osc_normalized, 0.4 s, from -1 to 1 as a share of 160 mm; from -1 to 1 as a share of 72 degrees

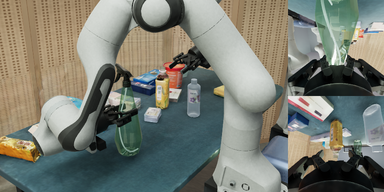R 514 -98 175, 26 85 -45, -96 28 -1, 85. L 369 358 171, -13 -99 6, 99 -13 -6, 58. Camera -382 1086 654, 63 -68 -38, -73 -68 0

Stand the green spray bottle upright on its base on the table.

[0.000, 0.000, 0.000, 0.000, 0.000, 0.000, -1.00, 0.001, -0.003, 0.005, 0.004, 0.001, 0.001, 0.56]
